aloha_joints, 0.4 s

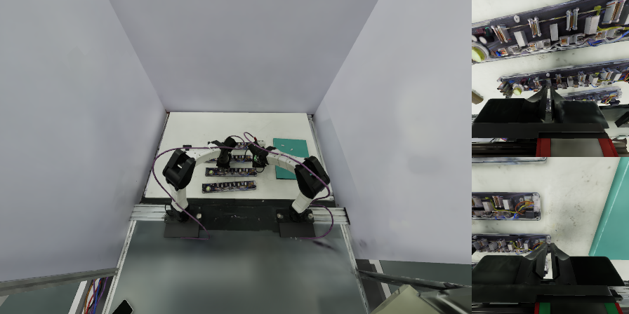R joints 36 97 61 -32 15 35, 294 -113 60, 44 2 -90, -2 -100 -3, 6. L joints -39 109 74 -46 -6 -28, 277 89 46, 20 -2 -98, -16 -99 -1, 5. Camera -175 7 967, 50 1 -86, 0 -100 -1
[-0.677, 1.905, 1.296, -0.804, -0.099, -0.491, 0.06, 0.635, 1.701, 1.067, -0.565, 0.262, 0.604, 0.07]

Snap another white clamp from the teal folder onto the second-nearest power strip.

[-0.670, 1.935, 1.291, -0.800, -0.096, -0.485, 0.05, 0.650, 1.698, 1.049, -0.543, 0.287, 0.620, 0.00]
